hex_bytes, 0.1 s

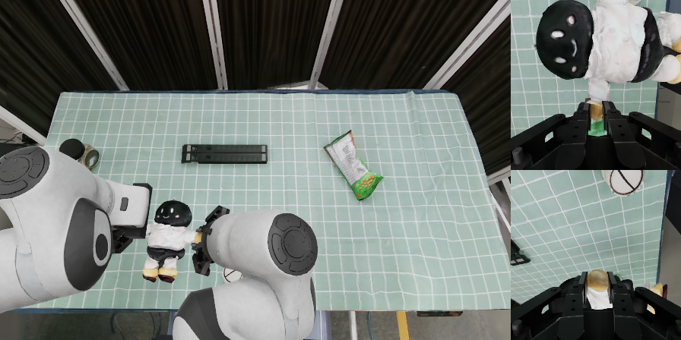R -124 624 93, -50 85 14, -28 0 -96, 23. L -268 623 120, 0 100 0, -1 0 -100, 12. Camera 839, -1 93 37, 100 1 0

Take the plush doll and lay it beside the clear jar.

800800800800800800FF1800800800800800800F03
